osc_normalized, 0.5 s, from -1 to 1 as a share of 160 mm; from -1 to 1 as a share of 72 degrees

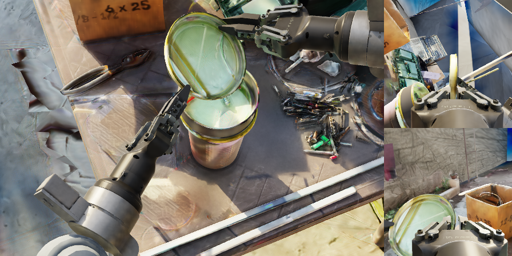R 620 -188 281, 65 71 -27, 70 -70 -15, 15. L 537 -84 275, 65 -76 0, -38 -32 87, 13. Camera 126 72 966, 45 -18 -88, -38 -92 0

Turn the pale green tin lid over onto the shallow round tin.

[0.003, -0.233, 0.121, -0.002, 0.000, -0.008, 0.56, 0.003, 0.000, -0.005, 0.000, 0.000, 0.000, 1.00]
